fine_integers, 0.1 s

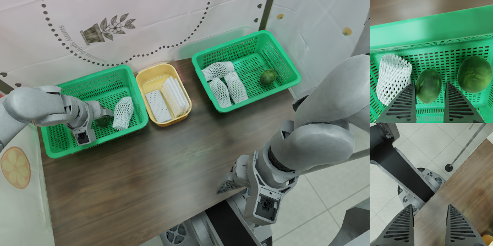R 103 -22 226, -13 21 -97, 73 68 5, 83. L 565 245 36, 29 -13 -95, 23 97 -6, 71. Camera 134 108 827, 32 -16 -93, -44 -90 0
10316,-2229,22614,-11551,-26950,-2125,8310,56450,24522,3625,3103,28087,-1420,7131

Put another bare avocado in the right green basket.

10292,-2241,22618,-11548,-26955,-2126,8462,56637,24533,2750,3088,28082,-1403,6645
